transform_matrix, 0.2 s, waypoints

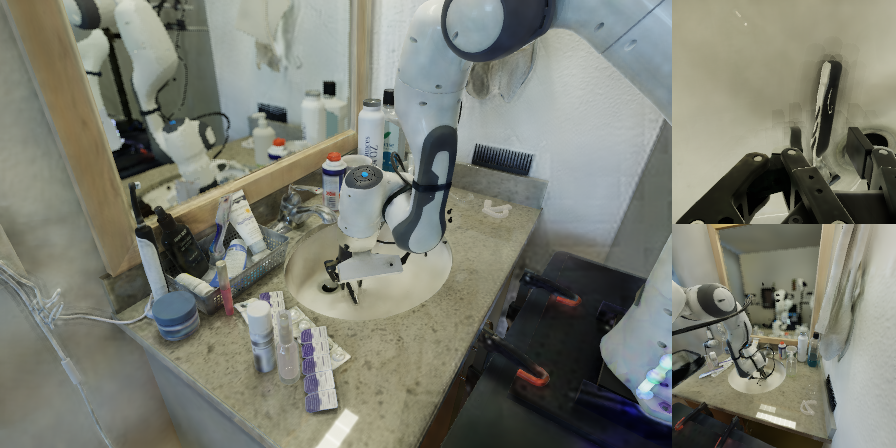R 570 -22 -122, 20 -16 -97, 61 79 0, 40. Camera 119 578 507, 55 -66 -52, -77 -64 -1
matrix: -0.767 0.611 0.197 0.570 0.591 0.791 -0.158 -0.022 -0.252 -0.005 -0.968 -0.122; gripper: 0.040

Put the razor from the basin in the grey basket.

matrix: -0.757 0.622 0.197 0.575 0.603 0.783 -0.154 -0.023 -0.250 0.002 -0.968 -0.132
